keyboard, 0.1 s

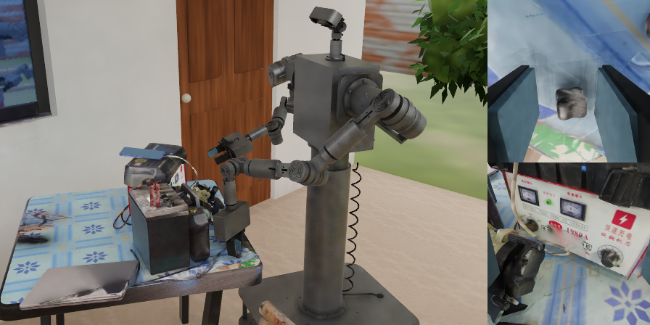R -121 761 2154, -85 38 -36, -39 0 92, 82. L -30 915 1650, 8 99 -6, 53 1 85, 31. Camera 956, 0 34 94, 100 0 0

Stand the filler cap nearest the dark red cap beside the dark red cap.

L> a1 f3 x1
